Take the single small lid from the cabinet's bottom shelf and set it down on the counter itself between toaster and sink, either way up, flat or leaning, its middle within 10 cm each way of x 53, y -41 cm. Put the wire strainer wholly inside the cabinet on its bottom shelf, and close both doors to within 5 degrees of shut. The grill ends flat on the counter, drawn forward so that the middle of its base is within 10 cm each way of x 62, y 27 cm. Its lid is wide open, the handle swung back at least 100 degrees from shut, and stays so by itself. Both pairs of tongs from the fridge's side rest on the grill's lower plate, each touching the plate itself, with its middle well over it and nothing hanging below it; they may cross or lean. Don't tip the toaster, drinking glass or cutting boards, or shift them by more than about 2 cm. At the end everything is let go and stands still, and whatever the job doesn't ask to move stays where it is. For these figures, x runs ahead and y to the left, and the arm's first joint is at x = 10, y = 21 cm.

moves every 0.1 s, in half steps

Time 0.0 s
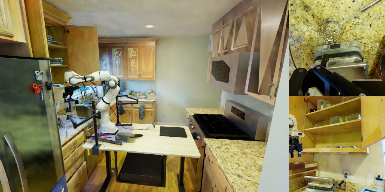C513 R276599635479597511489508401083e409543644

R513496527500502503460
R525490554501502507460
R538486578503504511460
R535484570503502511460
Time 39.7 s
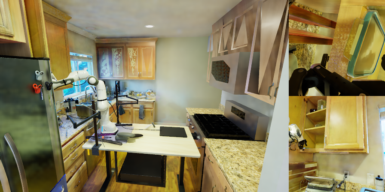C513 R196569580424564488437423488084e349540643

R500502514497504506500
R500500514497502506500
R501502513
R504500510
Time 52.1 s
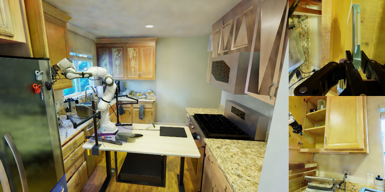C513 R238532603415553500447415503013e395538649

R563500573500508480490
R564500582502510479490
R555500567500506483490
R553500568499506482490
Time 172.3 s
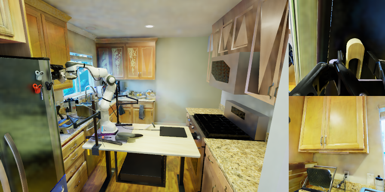C513 R286526532488509401401492511037e393538658

R501500504
R506502503
R506502503
R506502503
R506502503
R506502503
R506502503
R506502503
R504502501500498500466
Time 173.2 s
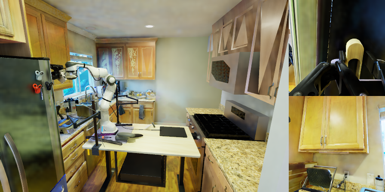C513 R286525533488509401401491511033e394538658

R503502503500498500466
R503502503501498499469
R503504500500498497475
R501504501501500499475
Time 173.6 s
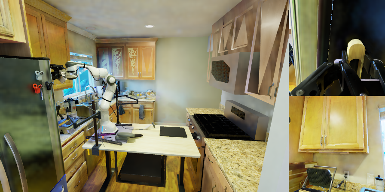C513 R287525533488509401401491511025e394538658

R501502501501500499475
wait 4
R503500517
R504498530
R504492550
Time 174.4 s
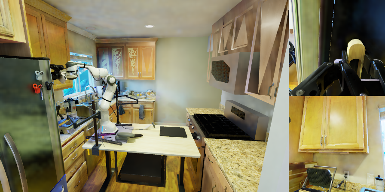C513 R287526534489509401401492510025e395538658

R502486559
R505484559
R505488542
R505492531
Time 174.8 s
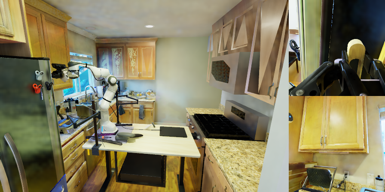C513 R288523541489508401401491511025e398539660

R503496525
R501496524
R498496524
R498494524
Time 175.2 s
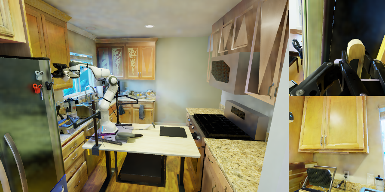C513 R288523544489509401401491511025e400540661

R498494524
R498494524
R498496518
R497496514
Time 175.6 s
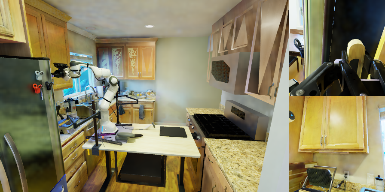C513 R289522547489509401401491510025e401540662

R497498508
R496498507
R494498506
R494498506
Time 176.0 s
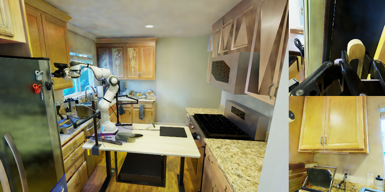C513 R289522547489509401401492511025e401540662

R496498504
R497498503
hold
hold
